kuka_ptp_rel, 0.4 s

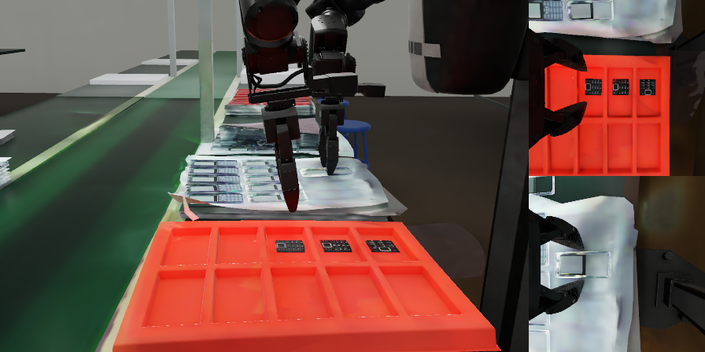R joints -66 -54 103 -125 42 -16 72, 243 -150 41, 0 0 -100, -9 100 0, 62. L joints -120 37 -157 -101 -12 -31 -34, 351 248 97, -15 -1 -99, -6 100 -1, 61. Camera 393 1088 397, 0 -96 -29, -100 -1 1

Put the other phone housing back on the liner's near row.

R: PTP_REL {A1 -0.40, A2 -0.36, A3 -0.17, A4 -0.77, A5 -0.55, A6 0.04, A7 0.47}
R: GRIP(67.8)
L: GRIP(62.3)
